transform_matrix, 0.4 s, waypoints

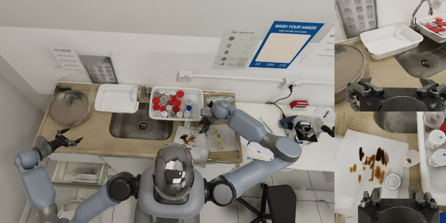R 423 -180 74, 1 26 -97, 100 0 1, 58. L 305 579 166, 72 -38 -59, -48 -88 -2, 103. Camera -110 22 1268, 48 2 -88, 6 -100 1
right matrix: 0.002 1.000 0.008 0.423 0.967 -0.004 0.255 -0.180 0.255 0.007 -0.967 0.074; gripper: 0.058
left matrix: 0.509 -0.476 0.717 0.305 -0.290 -0.879 -0.378 0.579 0.811 -0.016 -0.585 0.166; gripper: 0.103

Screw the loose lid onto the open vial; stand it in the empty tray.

right matrix: 0.002 1.000 0.002 0.420 0.967 -0.002 0.255 -0.163 0.255 0.002 -0.967 0.017
left matrix: 0.510 -0.476 0.716 0.305 -0.291 -0.879 -0.378 0.579 0.809 -0.015 -0.587 0.166
